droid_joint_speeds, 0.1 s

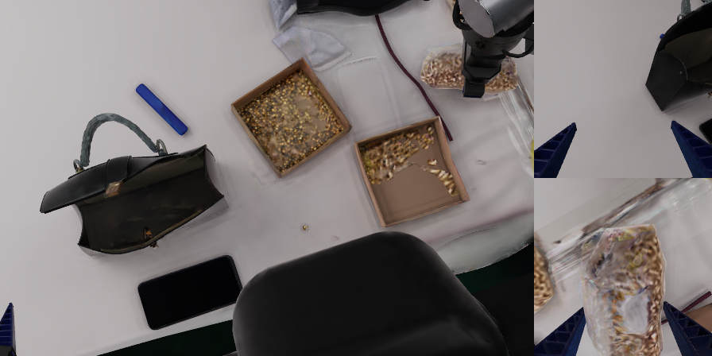R joints -45 -65 42 -77 -69 82 44, 374 -415 51, -7 -15 -99, -91 42 0, 81. L joints 53 43 43 -125 109 49 146, 240 408 198, 74 -33 -59, -40 -92 2, 103. Camera 140 18 1096, 15 -5 -99, -32 -95 0

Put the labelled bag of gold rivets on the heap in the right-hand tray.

[-0.03, -0.12, -0.06, -0.14, -0.09, 0.12, 0.04, 0.62, 0.00, 0.00, 0.00, 0.00, 0.00, 0.00, 0.00, 0.00]
